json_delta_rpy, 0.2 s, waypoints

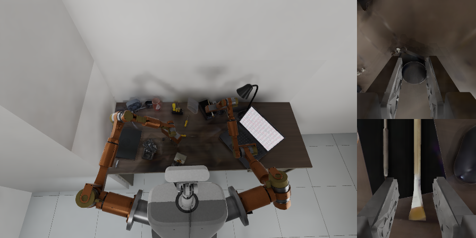R 681 -262 125, 38 6 -92, 17 -98 1, 22. L 482 71 31, 1 0 -100, -65 -76 -1, 14. Camera -98 27 1446, 47 -1 -88, -4 -100 -1

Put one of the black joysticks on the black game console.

{"right": {"position": {"x": -1.4, "y": -1.6, "z": -7.0}, "rotation": {"roll": -0.1, "pitch": 0.6, "yaw": -0.2}}, "left": {"position": {"x": 0.0, "y": 0.0, "z": 15.0}, "rotation": {"roll": 0.5, "pitch": 0.5, "yaw": -0.4}, "grip": 0.14}}
